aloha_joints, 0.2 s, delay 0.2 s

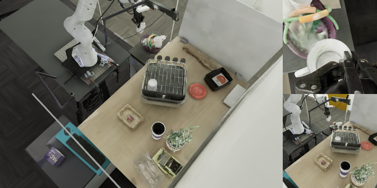R joints 85 37 6 -107 -31 121 -59, 73 544 242, 39 -30 -87, -22 -95 23, 6. Camera 999 -508 1687, -29 34 -90, 76 65 1
[1.489, 0.642, 0.109, -1.869, -0.536, 2.104, -1.026, 0.07]

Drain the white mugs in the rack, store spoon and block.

[1.469, 0.612, 0.129, -1.889, -0.522, 2.087, -1.046, 0.00]
